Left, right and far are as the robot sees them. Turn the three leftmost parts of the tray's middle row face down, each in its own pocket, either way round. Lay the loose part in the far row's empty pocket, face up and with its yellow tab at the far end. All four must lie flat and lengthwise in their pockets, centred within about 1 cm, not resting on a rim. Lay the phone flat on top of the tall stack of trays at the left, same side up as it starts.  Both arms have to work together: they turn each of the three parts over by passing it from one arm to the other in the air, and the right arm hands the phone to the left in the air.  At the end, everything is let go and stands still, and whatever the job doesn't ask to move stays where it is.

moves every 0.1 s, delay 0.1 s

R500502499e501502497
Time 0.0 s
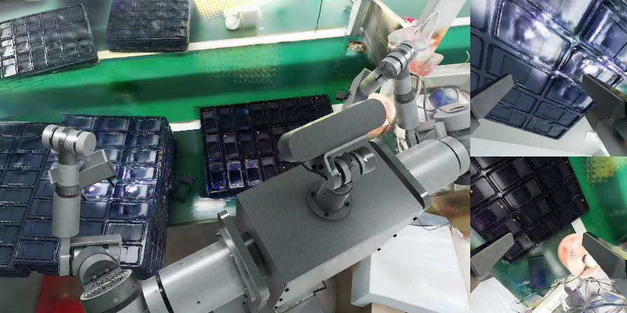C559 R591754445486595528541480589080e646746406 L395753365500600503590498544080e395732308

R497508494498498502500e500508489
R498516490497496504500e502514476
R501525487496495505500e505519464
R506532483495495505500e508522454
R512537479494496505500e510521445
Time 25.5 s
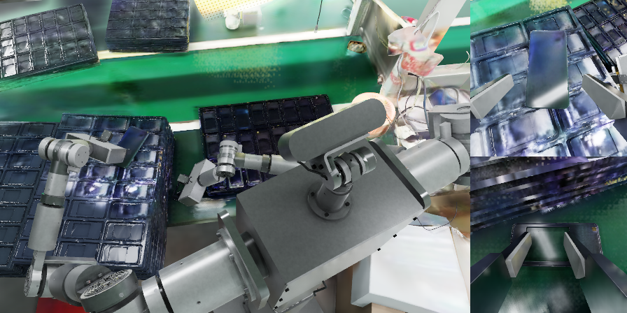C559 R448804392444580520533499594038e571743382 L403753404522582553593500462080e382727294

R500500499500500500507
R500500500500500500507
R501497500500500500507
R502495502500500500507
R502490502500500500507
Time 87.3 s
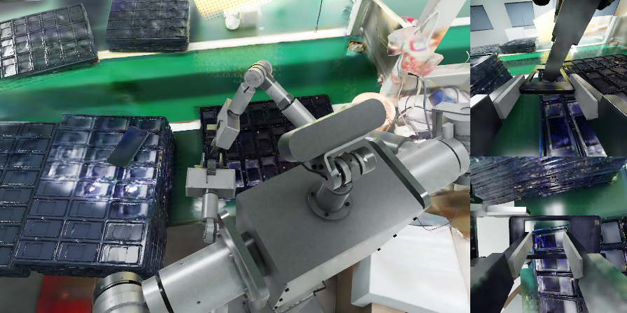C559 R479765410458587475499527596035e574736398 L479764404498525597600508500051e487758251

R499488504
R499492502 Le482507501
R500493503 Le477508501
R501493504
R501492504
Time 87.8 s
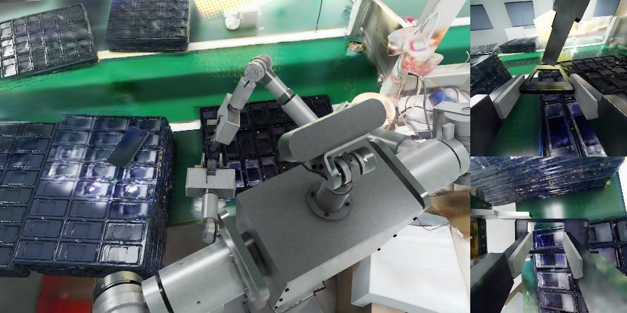C559 R480761412458587476499526596035e573734400 L479764404498525597600508500051e482760252

R500494503e503496509 Le479507502
R500496504e503496509 L499500500500506522490e452514506
R502497506 L500500500499512545490
R501497503 L499499500500507527490
R501498503 L499498501501507525490e456507511
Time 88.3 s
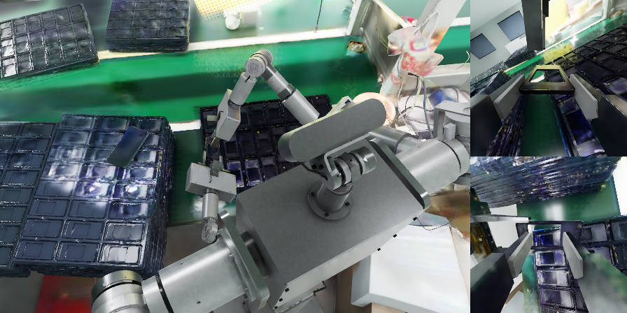C559 R480758414458587476499526596035e573732403 L480764405498526597589545490051e466764255

R501498504 L498500500500510538490e449506515
R500498504 L499499499500508528490
R500499503 L498498500500508531490
R500500504 L498499500500511543490
R500500503 L497498500501507526490e484500505
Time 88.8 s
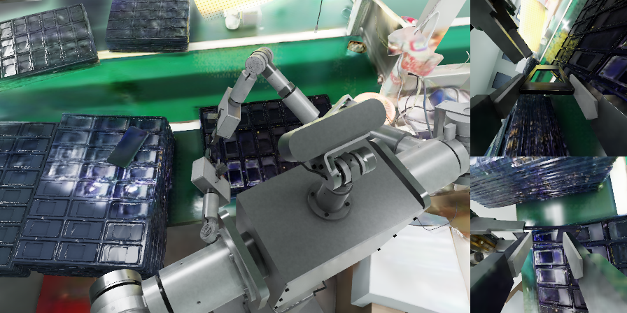C559 R480758416458587475499527596035e573731404 L481765404499527596536590475051e450765261

R500500502500500500512 L496498500501507526490e490499502
R499500503500500500512 L496500499500508536490
R500500503 L497498500501506527490
R500500502 L498498500501507527490e486498506
R500500502 L496498500501509534490e487498506
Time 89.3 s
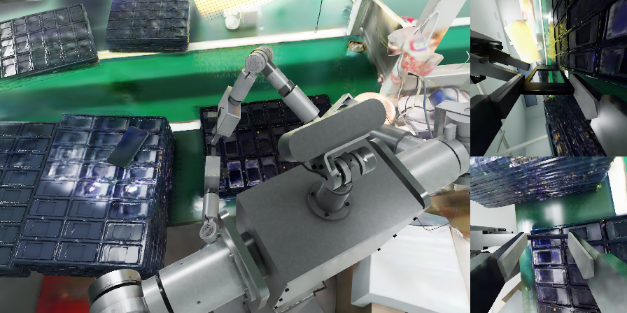C559 R480758417458587475499527596047e573730405 L481764404499527596485595473051e441765265

R500500502 L496498500501507528490
R500500502 L496498500501506527490
R500501502 L496498500501507531490e485497508
R499501502 L497498500501508532490e490498504
R500501503500500500512 L495499499501507531490
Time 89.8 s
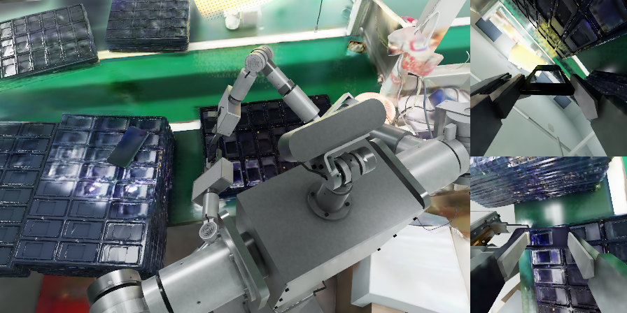C559 R480758418458587475499527596047e573730405 L481765404499527596425563482051e434764269

R500501503500500500512 L496498500501508532490
R500500502 L496497500501508531490e493498502
R500500502 L495497500501507530490e499500497
R500501502 L495499499501507531490
R500501502 L496499500501507530490
